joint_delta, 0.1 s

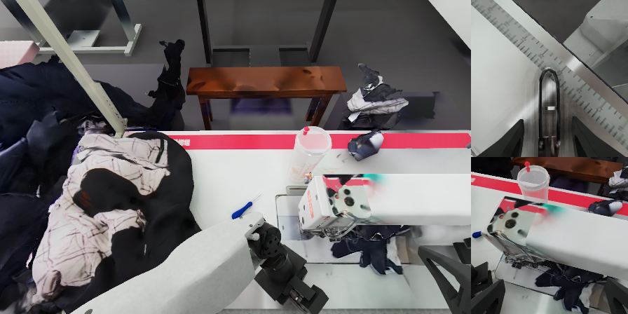R joints 43 -54 -6 144 -59 -35 -30, 362 -246 295, 74 21 -63, 27 -96 0, 89. L joints 20 25 -64 -90 -24 2 74, 306 -73 14, -41 -41 -81, -71 71 1, 43. Camera 305 46 621, 51 3 -86, 3 -100 -2

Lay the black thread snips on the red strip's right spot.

L500499499502498499497490
